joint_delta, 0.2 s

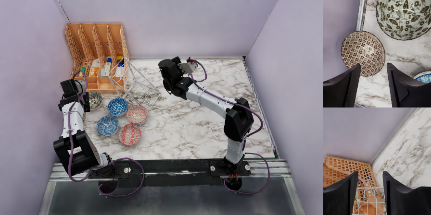R joints 45 108 93 -9 54 73, 463 -10 266, 95 -19 -25, -32 -55 -78, 43. L joints 23 76 57 -32 -5 16, 293 461 129, 51 33 -79, 21 -94 -25, 47. Camera -172 45 941, 50 -1 -87, -2 -100 0

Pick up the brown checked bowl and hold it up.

R499502500494498502498 L500500500500500500499
